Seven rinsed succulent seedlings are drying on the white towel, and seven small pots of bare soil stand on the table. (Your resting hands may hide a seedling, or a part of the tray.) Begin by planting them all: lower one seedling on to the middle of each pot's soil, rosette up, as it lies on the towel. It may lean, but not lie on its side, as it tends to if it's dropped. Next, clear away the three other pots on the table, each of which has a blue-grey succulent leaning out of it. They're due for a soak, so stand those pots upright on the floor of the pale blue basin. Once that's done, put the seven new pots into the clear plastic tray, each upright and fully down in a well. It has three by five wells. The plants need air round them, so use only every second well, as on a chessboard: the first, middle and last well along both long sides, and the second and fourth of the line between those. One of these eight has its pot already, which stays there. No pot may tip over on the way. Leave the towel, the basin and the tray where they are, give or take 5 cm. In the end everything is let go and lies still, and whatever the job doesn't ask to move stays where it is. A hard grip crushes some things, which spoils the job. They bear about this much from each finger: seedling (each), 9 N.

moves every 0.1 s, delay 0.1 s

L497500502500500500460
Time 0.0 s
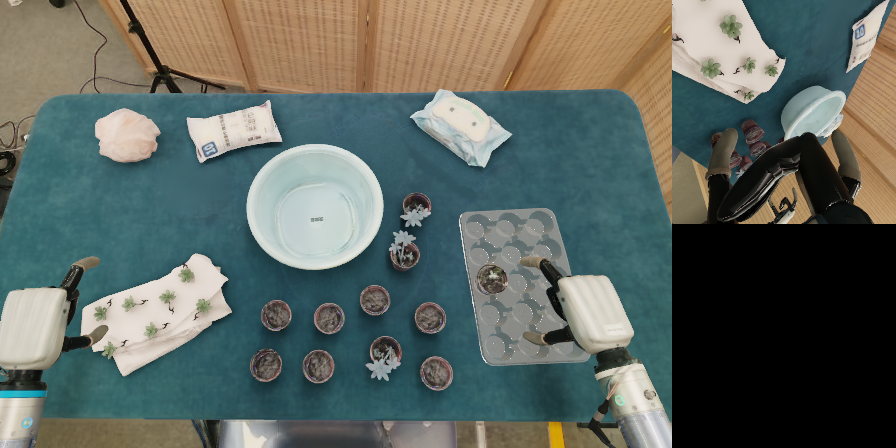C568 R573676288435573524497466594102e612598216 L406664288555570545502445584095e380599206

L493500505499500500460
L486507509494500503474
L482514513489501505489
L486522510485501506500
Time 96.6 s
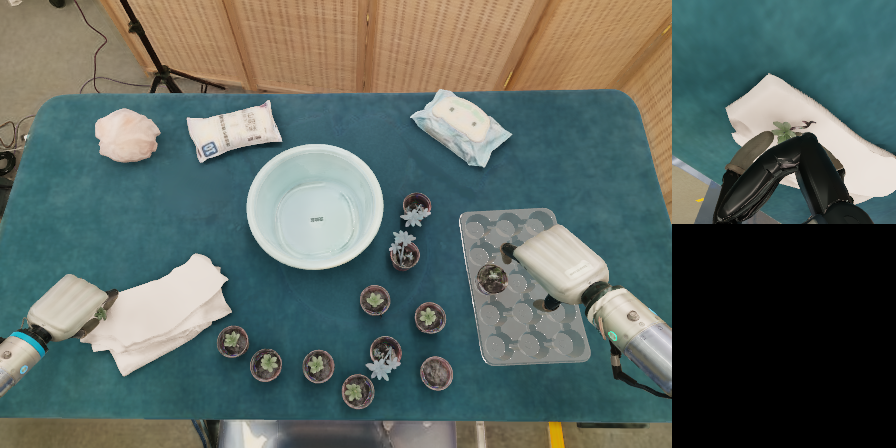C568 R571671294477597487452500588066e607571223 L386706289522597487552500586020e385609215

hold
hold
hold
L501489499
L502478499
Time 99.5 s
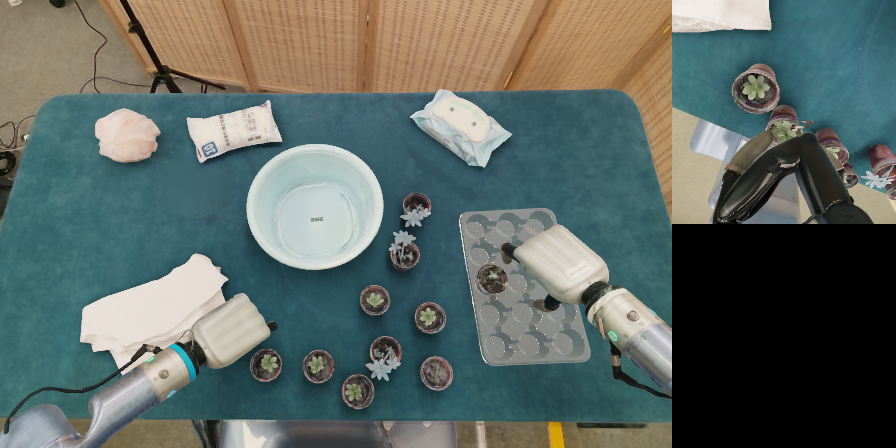C568 R571671294477597487452500588067e607571223 L462689276513597478586500551020e385615206

L534499495500506500500e517530501
L534500495500506500500
L533500495500506500500
L535499495500506500500
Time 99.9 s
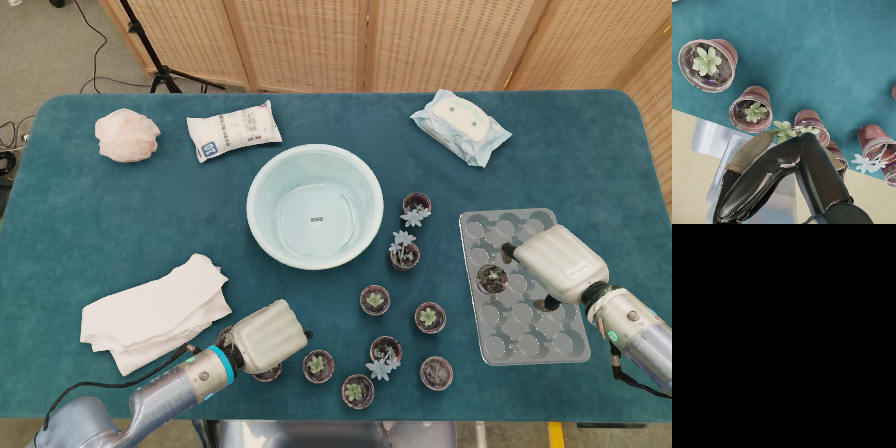C568 R571671294477597487452500588067e607571223 L476689273511597477590501543020e392626207

L535500495500506500500
L534500495501506500500
L534500495500506500500
L534500495500506500500e519509520
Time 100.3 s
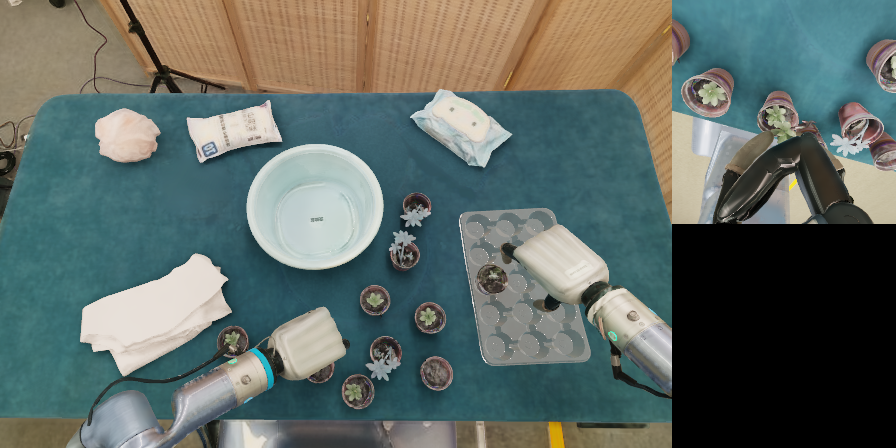C568 R571671294477597487452500588067e607571223 L490689271509597476594500535020e400634212

L534500495500506500500e518507520
L534502495501507500500
L535502494500507500500
L534502494500507500500
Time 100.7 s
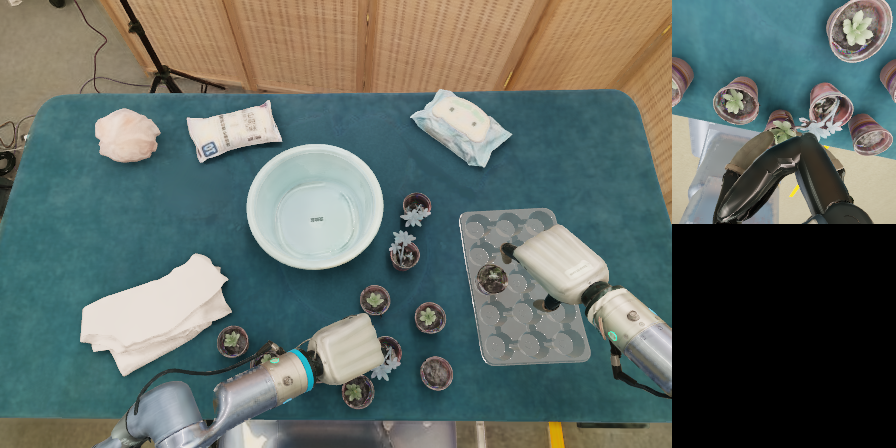C568 R571671294477597487452500588067e607571223 L505689268507597476597500526020e408637219

L534502495500506500500
L534503495500506500500
L534503494499506500500e521494527
L533504495499506500500e521490529
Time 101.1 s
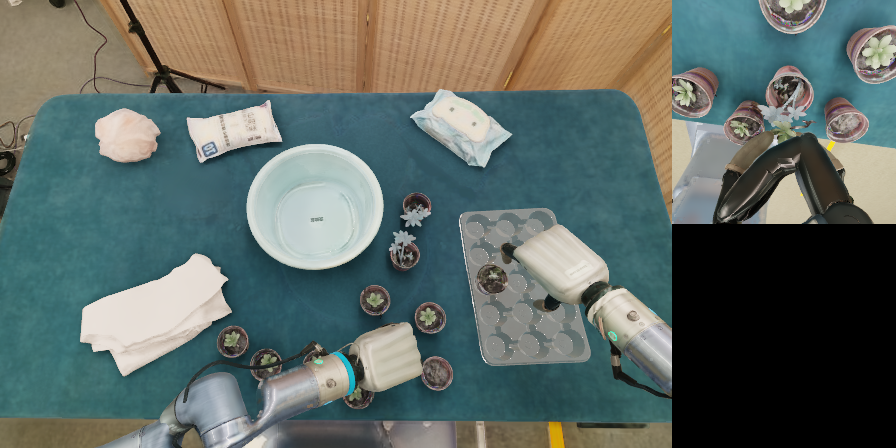C568 R571671294477597487452500588067e607571223 L519690266505597474599500517020e418639227

L530505497502507501500
L525505496500505500500
L521504496500503500500
L513502499
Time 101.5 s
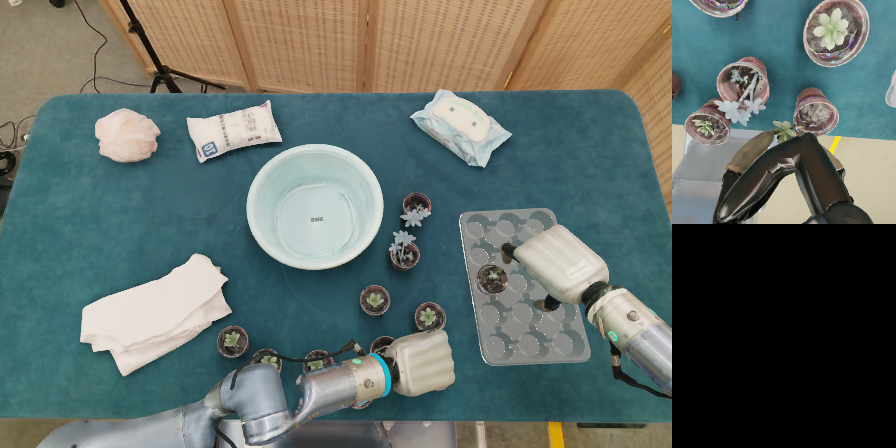C568 R571671294477597487452500588067e607571223 L531692264502597475600500509020e426636235

L510504498e506491512
L507507500500500500500e505489514
L506508502503503501500
L506506500
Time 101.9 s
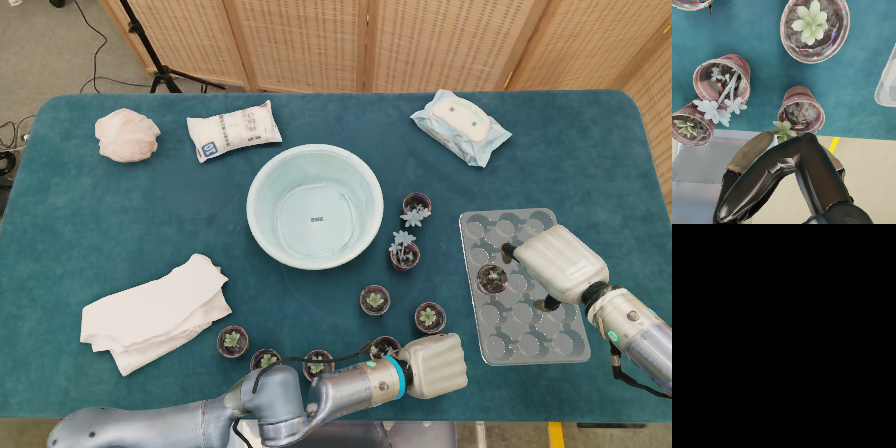C568 R571671294477597487452500588067e607571223 L535694263502597475600500508020e430635238

L506505499
L506505499
L506505499
L505504499e505495506
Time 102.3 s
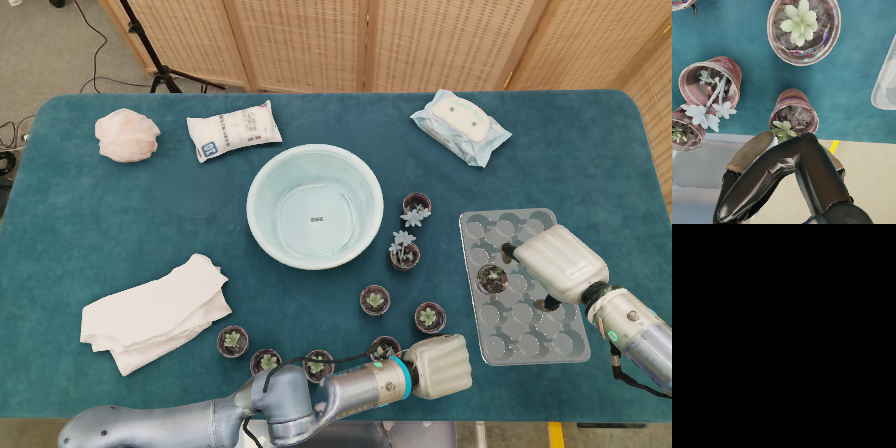C568 R571671294477597487452500588067e607571223 L537696263501597475600501507020e432635239

L503502500e502493507
L500501503
hold
hold
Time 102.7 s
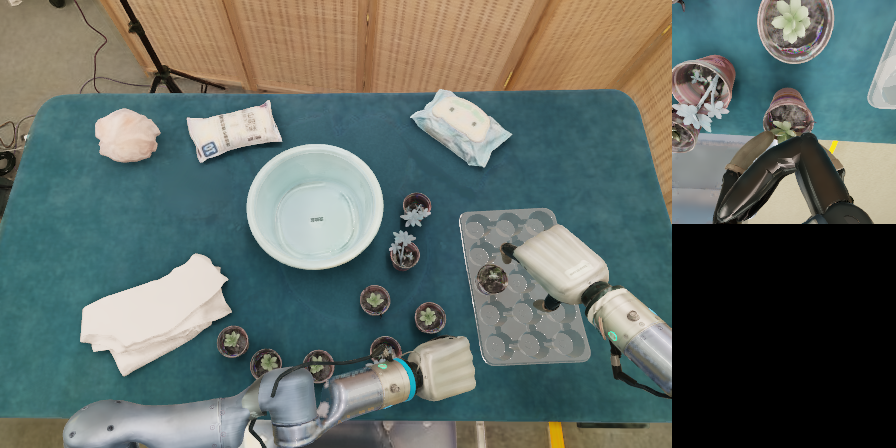C568 R571671294477597487452500588067e607571223 L538696262501597475600500507019e434634240

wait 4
L500504500
L500508500
L501505499499500500527
L501500499499500500527
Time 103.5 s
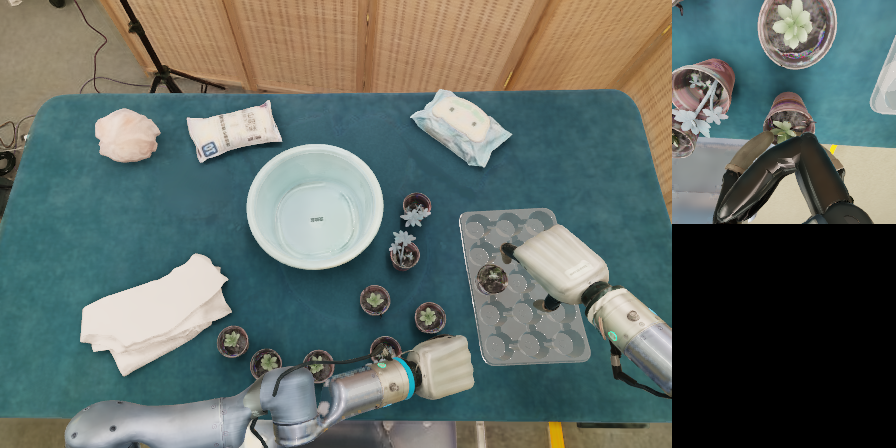C568 R571671294477597487452500588067e607571223 L538698263501597475600501507023e434634240

L500487499500501499514
L499476500500500499505
L495469501499497499532e491487510
L489468501499495500532e487488508
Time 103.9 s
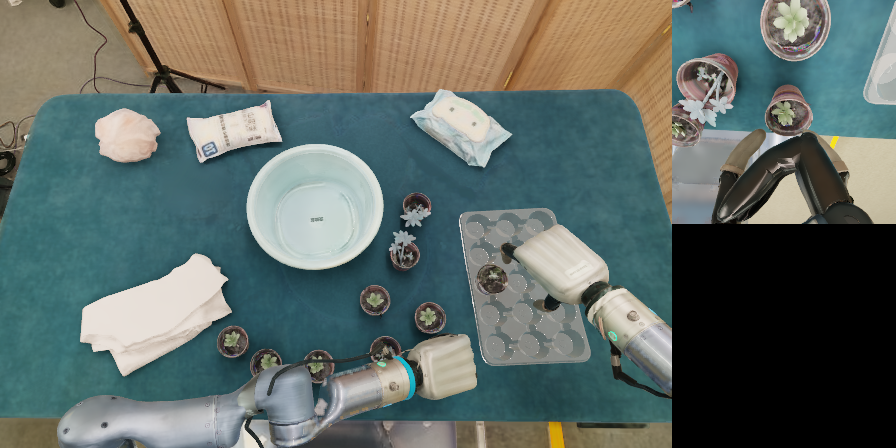C568 R571671294477597487452500588067e607571223 L538692262503596473600499508045e432632241

L486470505502496500516
L481474504499493499505
L474477506498491499500
L476482506499492499500
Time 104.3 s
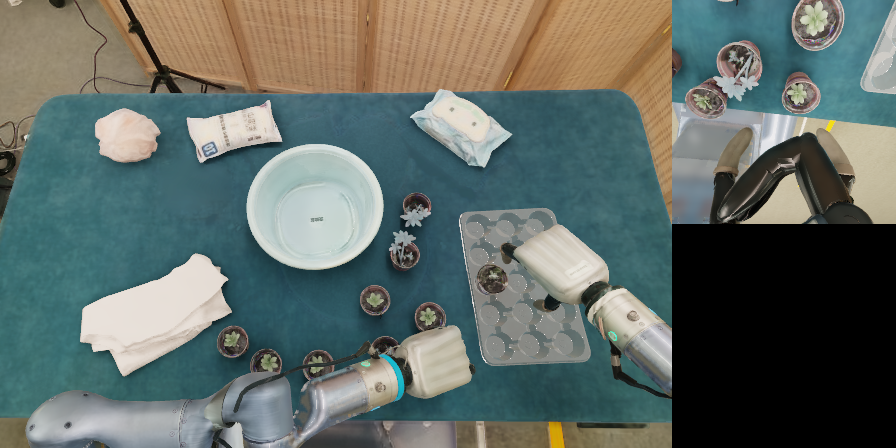C568 R571671294477597487452500588067e607571223 L531680263506596473599498517066e426629242

L474486506499492499500
L469487505498491499500e475496491
L478492505499493499500e483495495
L477494505500494500500
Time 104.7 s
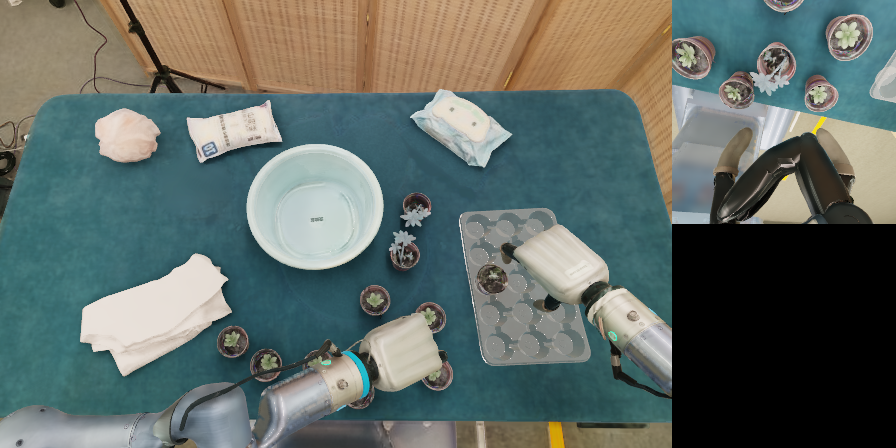C568 R571671294477597487452500588067e607571223 L521674266511595471596497528066e417629238

L470494503498492499500
L464494507498490499500
L478496505499494499500
R489500495500497500500 L479497504499494499500e486504482
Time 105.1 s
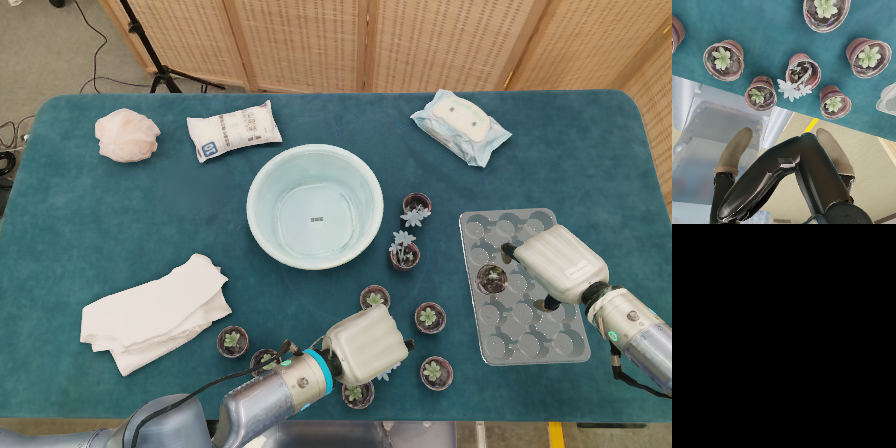C568 R571671294477597487452500588067e607571223 L509671268515594471592497539066e408628233

R478500490500493500500 L471497503498492498500e481504474
R472500488500492501500 L465498505497490498500
R475500489500491500500 L465499506498490499500
R477501490500490501500 L465499506498490498500
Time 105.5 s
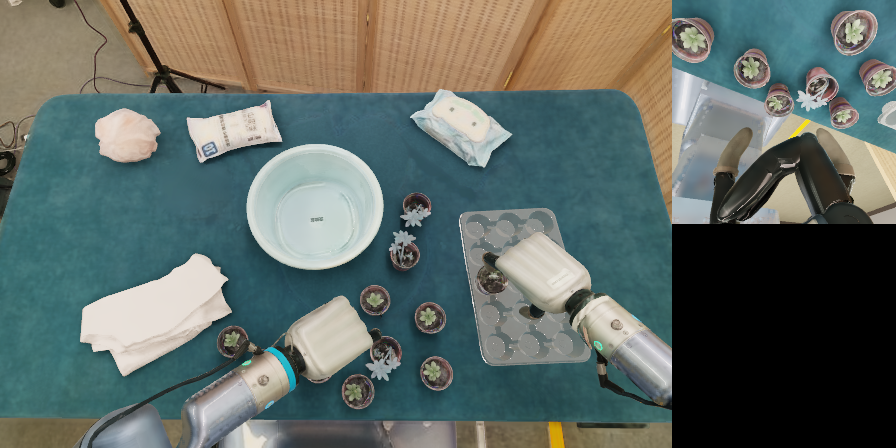C568 R561670290479597485443500582067e607571224 L496670270521593471586496551066e399627222

R478501490500489500500 L465499506498490498500
R479501490500489499500 L465499505498490498500
R478501490500489500500 L465499505498491498500
R478501490500489500500 L465500505498491499500
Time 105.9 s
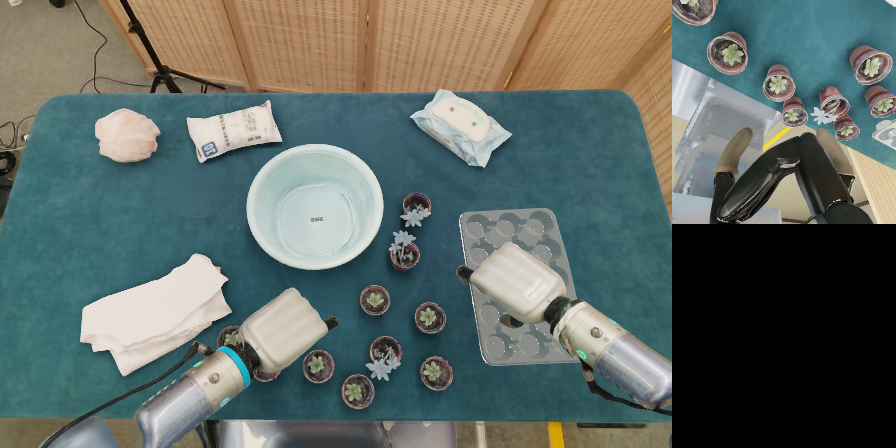C568 R554670287481597483432500574067e606571225 L483670272527592472579495561066e392624212

R478502490499489500500 L465500506498490499500
R478502490499489500500 L466500505498490498500
R480503490500489500500 L466499505498491498500
R480504490500489500500 L465500506498491498500
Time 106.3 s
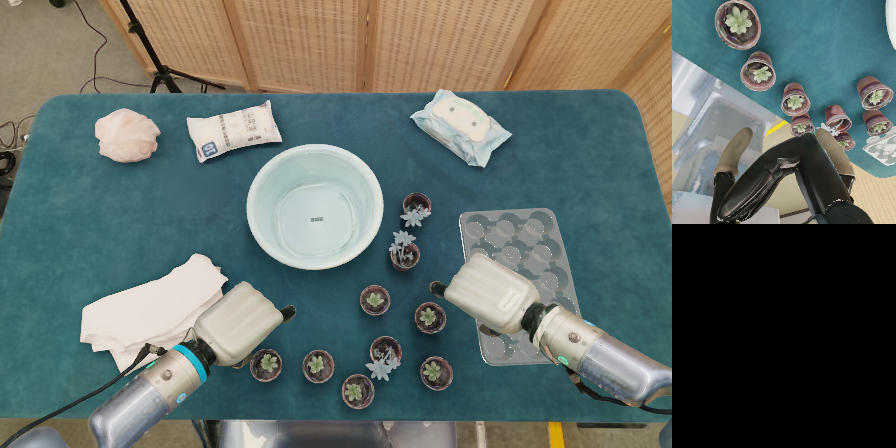C568 R544671282484596479421500561067e605572229 L467670275533590473569496572066e386618201

R479504491501489499500 L464500506498490498500
R479504491501489500500 L464500505498490498500
R479506490500490500500 L465500506498490498500
R480507491500489500500 L465500506498490498500
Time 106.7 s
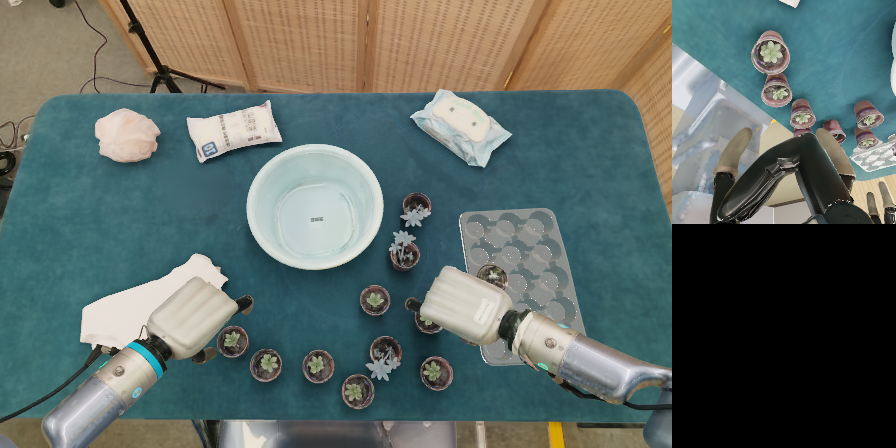C568 R537672279487597478413500550067e604574233 L454670277539589476559496580066e383611194

R479507490499489500500 L465500506498490499500
R481509491500489499500 L465500506498490499500
R481511491500489500500 L464499506498491498500
R482512492500489500500 L464500505498491498500
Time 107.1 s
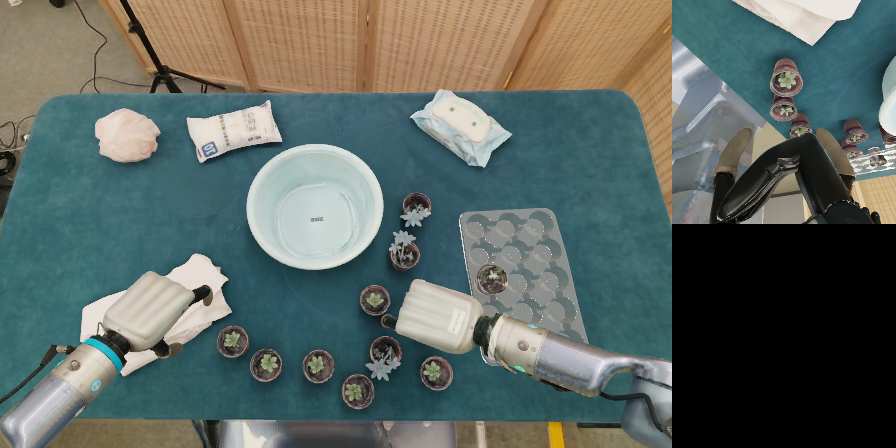C568 R528676275491597476407500536067e601577238 L439670280544587479548497588066e381605189

R483514492500489500500 L465500505498490499500e498488492
R484516493501489500500 L466500505498490498500
R487517493500490500500 L468499505499491498500
R491510495500494500500 L479500503499495499500
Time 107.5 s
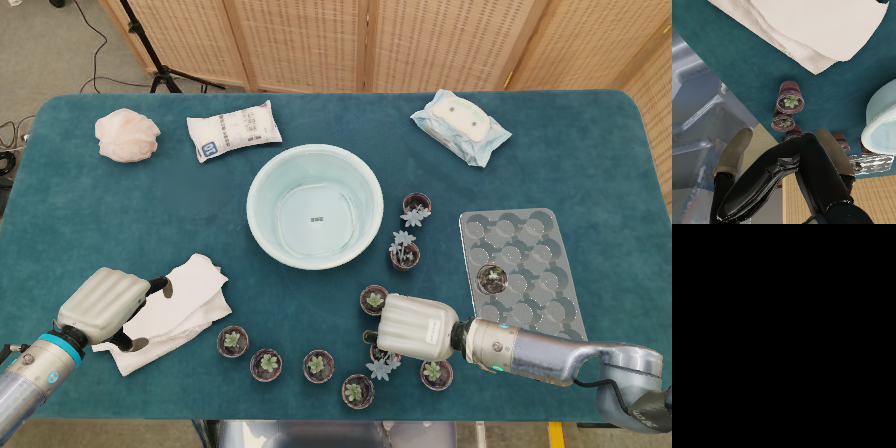C568 R522682272494597475402500522067e597582244 L425670282548586483535499594066e380599187

R494512497500495500500 L485500502499497499500
R495516498500496500500 L485500502
R496516497500497500500 L484501502499498500500
R496512497500497500500 L487500502
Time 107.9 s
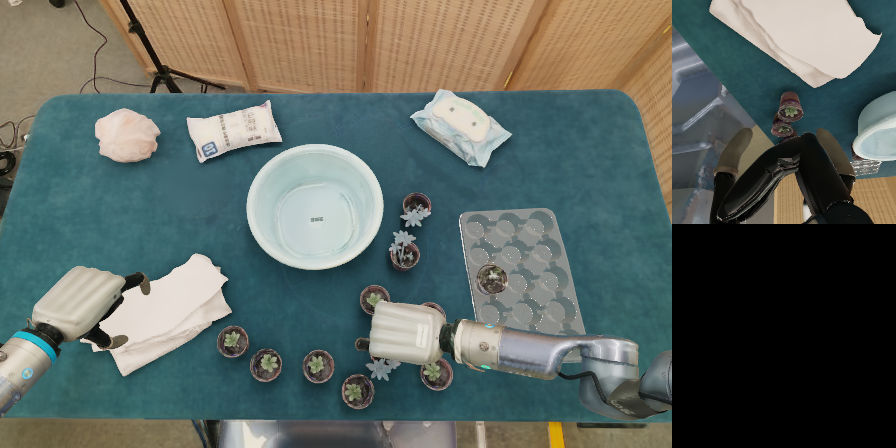C568 R520687272496597474401500516067e594586248 L417670283550585484531500595066e380593188

R497510498 L491500502500499500500
R497508498 L492500501
R498507498500498501500 L493500501500499499500
R499508499 L493500501
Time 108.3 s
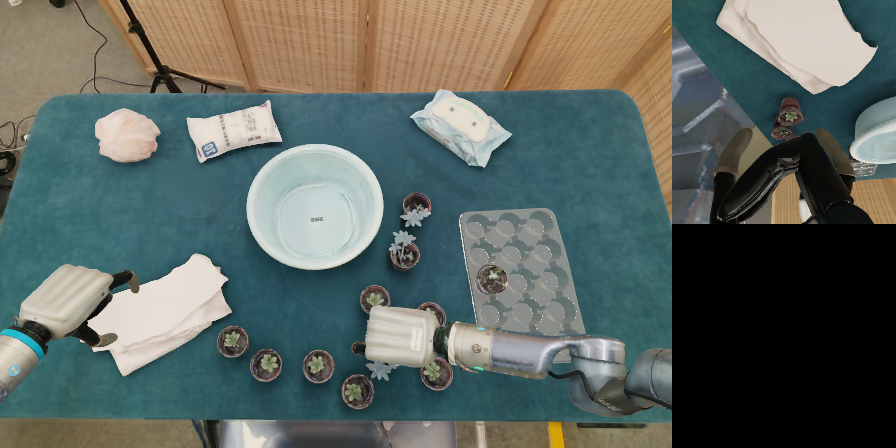C568 R519691271496597475401500513067e593590249 L413670284550585485529500596066e379589190

R499508498500498500500 L494501501499499500500
R497506498 L494501501
R498504499 L496500500
R499502499
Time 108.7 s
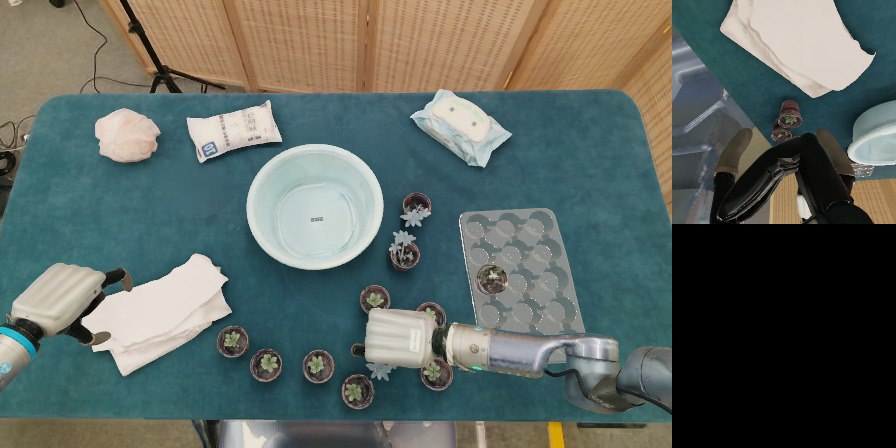C568 R518693271497597475401500512067e592592250 L410670284550585485528500596066e379587191

hold
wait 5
R500507500
R500514501
R500518500
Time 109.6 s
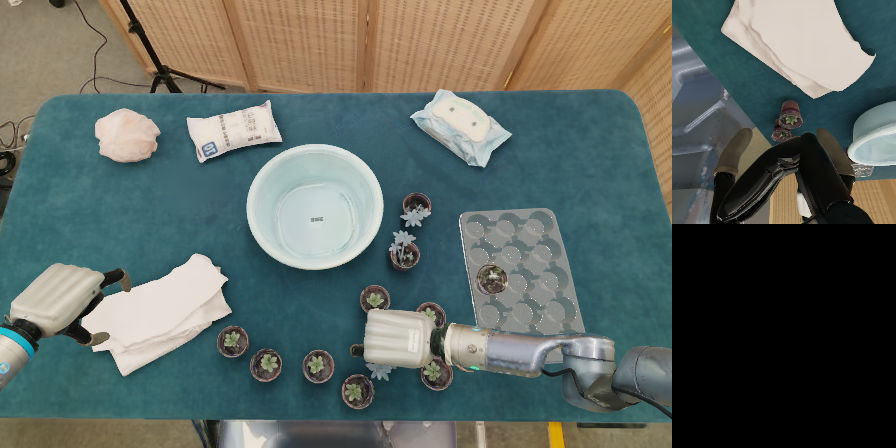C568 R518696271497597475401499511067e591594250 L410670284550585485528500596066e379586191

R501519499
R501515499
R501509499
R500503500500500500468
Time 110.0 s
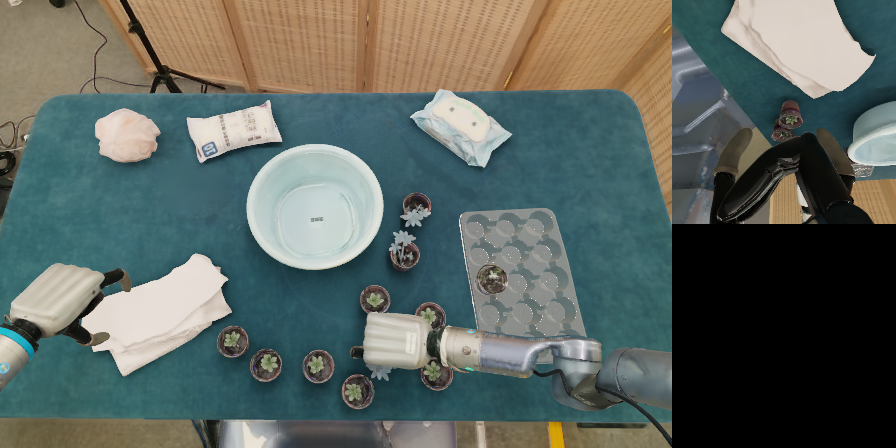C568 R518702271497597475401500511067e590600251 L410670284550585485528501596066e379586191

R501501500499500500468
R501501500499500500489
R500501500500500500494
R500501499500500499494
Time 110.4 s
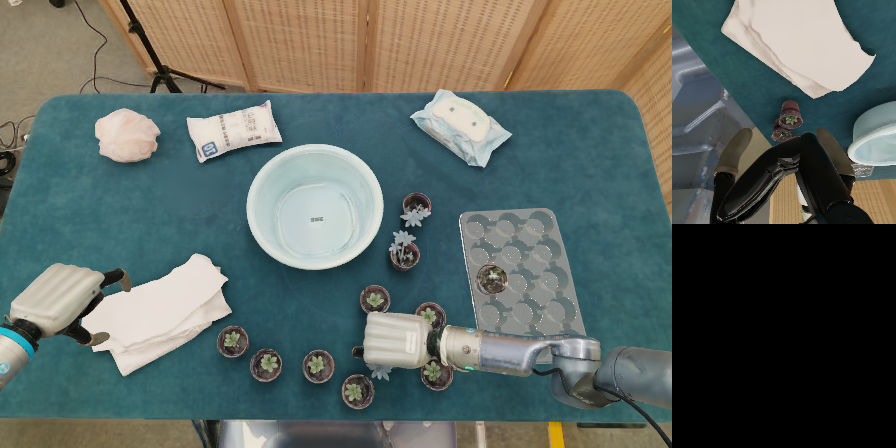C568 R518702271497597474401499511051e589600251 L410670284550585485528501596066e379586191

R500501499500500499494
R501489500500500500504
R500478501
R495465509500505500500
